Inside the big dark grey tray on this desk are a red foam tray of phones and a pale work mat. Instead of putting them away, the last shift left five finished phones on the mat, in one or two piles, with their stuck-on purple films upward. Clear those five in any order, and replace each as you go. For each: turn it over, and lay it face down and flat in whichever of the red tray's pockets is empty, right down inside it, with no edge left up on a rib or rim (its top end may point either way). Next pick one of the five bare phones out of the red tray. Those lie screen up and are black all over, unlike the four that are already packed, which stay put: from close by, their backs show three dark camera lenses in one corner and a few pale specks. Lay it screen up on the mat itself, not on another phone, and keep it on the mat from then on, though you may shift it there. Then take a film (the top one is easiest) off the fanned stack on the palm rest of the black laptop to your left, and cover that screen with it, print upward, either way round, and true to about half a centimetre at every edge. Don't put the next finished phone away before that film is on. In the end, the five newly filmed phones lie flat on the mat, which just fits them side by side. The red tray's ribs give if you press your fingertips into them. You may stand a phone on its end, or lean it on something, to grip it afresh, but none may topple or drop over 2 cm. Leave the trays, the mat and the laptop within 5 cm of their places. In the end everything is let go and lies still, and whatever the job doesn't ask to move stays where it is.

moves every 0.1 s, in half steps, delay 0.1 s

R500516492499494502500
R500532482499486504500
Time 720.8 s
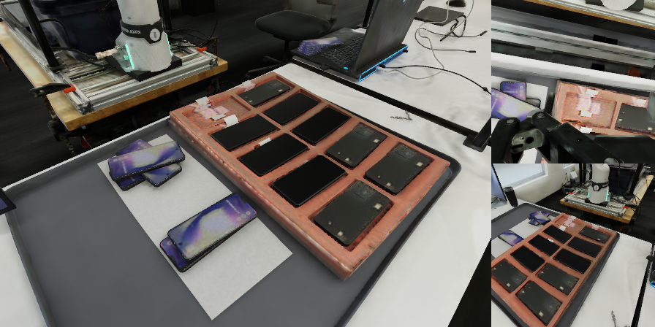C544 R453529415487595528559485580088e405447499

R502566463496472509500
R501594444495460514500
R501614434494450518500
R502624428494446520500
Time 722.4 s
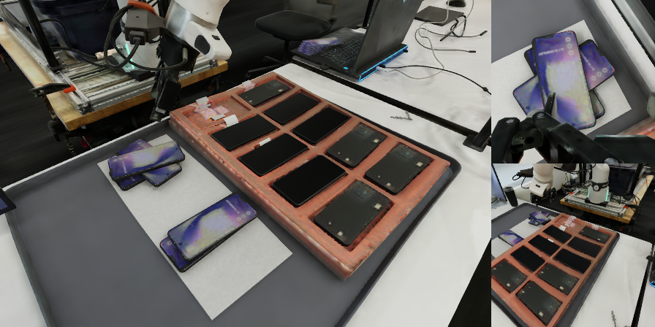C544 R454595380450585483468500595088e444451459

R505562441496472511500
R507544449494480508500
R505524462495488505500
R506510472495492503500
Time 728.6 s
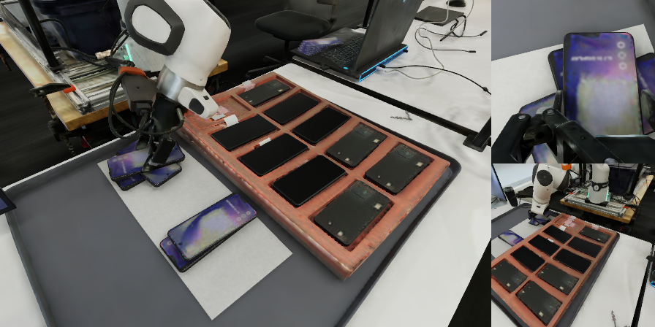C544 R447613366450582473455501589075e454461444

R511420504508504480490
R518426508513508466490
R525446511516510455490
R531462509517510449490
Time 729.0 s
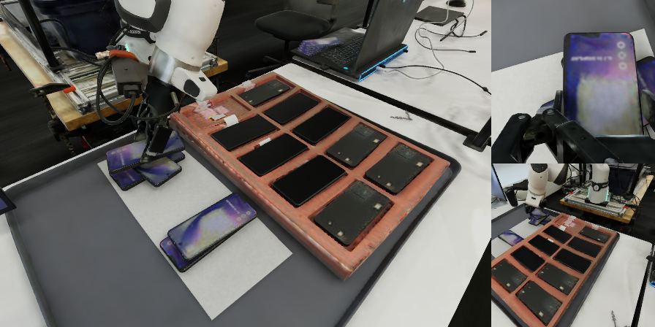C544 R449604365460589477459504591075e448457447

R533474509516510447490
R537480508516510447490
R540482505514508447490
R542482504514508447490
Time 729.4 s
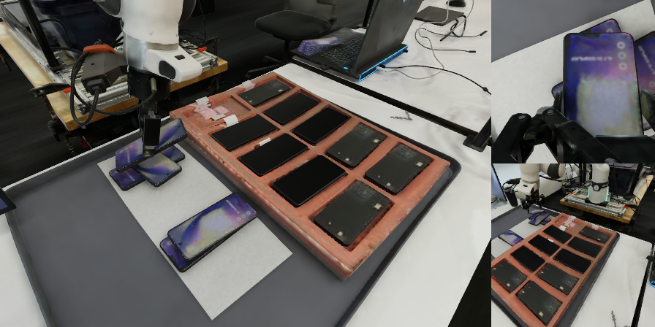C544 R454602364484598487467507594075e441454448

R542480503512508448490
R541480501512508448490
R541478499510508448490
R542478496512508448490
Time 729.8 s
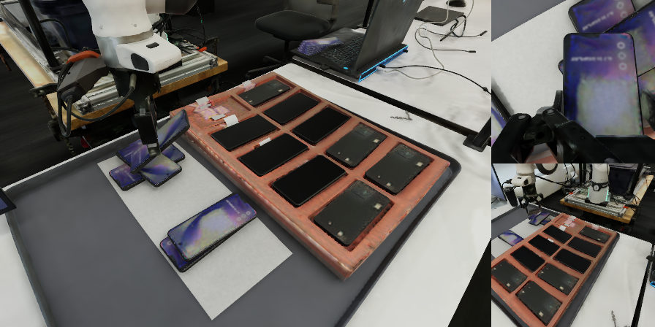C544 R459600364509599493475509596075e436453448

R546478495514508445490
R552476494514506445490
R555476489513506443490
R558478486513506441490
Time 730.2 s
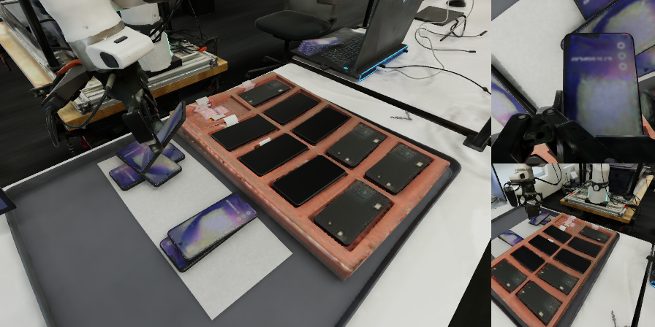C544 R463597364533594497483509598075e431453447

R560480484515508441490
R561482481514508439490
R561484480513508440490
R562482477512510438490
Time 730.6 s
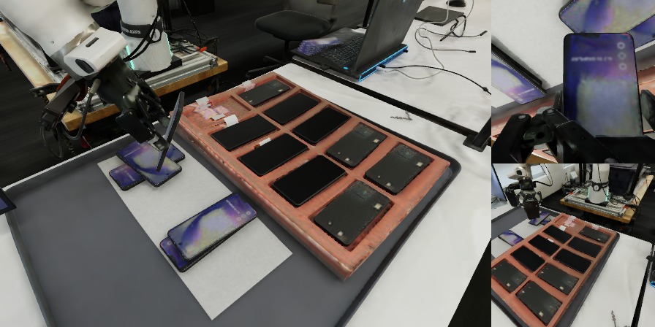C544 R468594364556583501490505599075e427455444

R562484475511510440490
R560486474511510440490
R552502476507506453490
R542516476504504464490
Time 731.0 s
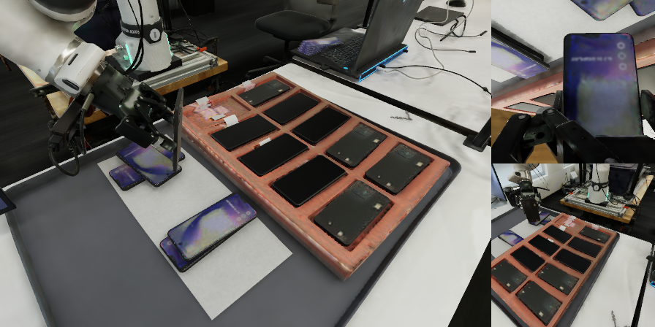C544 R473593363574567502497500600075e423458438

R536522479500502475490
R535520482499502480490
R533514482500502482490
R529506483498502482490
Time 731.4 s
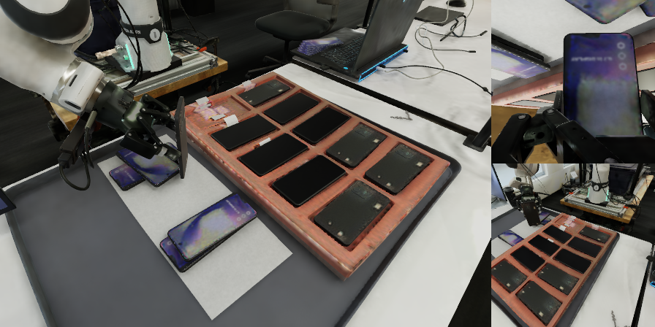C544 R475598362578563503498499600075e421463433

R527504483498502484490
R525504484496502484490
R523506486497500486490
R523504486497500486490
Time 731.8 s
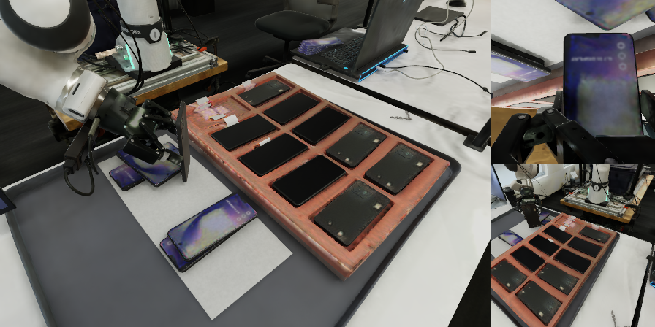C544 R475600362579562502498499600075e421464431

R523500486497500488490
R521496485497502488490
R521494485497502488490
R522494487497502488490
